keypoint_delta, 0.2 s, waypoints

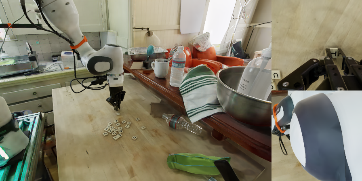R -103 459 666, 0 100 0, 57 0 82, 17. Camera 478, 0 46 89, 100 -1 0

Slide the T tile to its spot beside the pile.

R499497498510500514491500486
